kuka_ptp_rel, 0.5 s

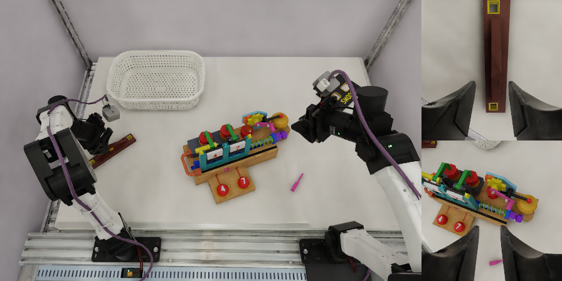R joints 11 56 65 -38 -30 -11, 263 -168 293, 63 65 -43, 69 -72 -8, 29. L joints 29 103 73 -54 30 76, 322 420 57, 32 -40 -86, -75 -66 2, 44. Camera -182 46 958, 50 1 -86, 1 -100 -1

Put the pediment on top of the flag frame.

L: PTP_REL {A1 -0.12, A2 0.84, A3 -1.15, A4 1.29, A5 0.43, A6 0.04}
L: GRIP(44.2)
